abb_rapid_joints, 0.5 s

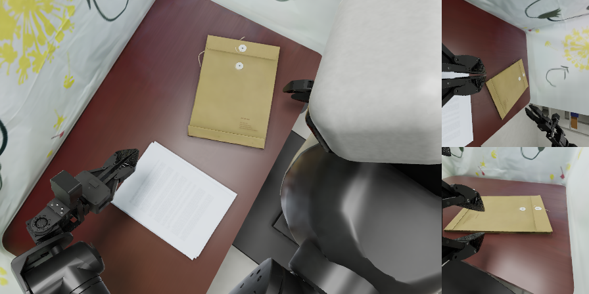R joints 74 -26 -3 -140 -96 3 -11, 178 -199 86, 68 29 -67, -60 -30 -74, 45. L joints -12 56 -19 -93 26 1 -75, 397 196 183, -1 -88 -48, -100 2 0, 0. Camera 158 168 920, 10 -14 -98, -81 -59 0
T_ROB_R: MoveAbsJ [73.5,-25.7,-3.3,-139.6,-95.9,3.1,-10.8], vmax, fine, tool0;
T_ROB_R: g_MoveTo 44.9;
T_ROB_L: MoveAbsJ [-12.1,55.8,-19.4,-93.4,26.2,1.5,-74.8], vmax, fine, tool0;
T_ROB_L: g_MoveTo 0.0;

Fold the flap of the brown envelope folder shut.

Stop;
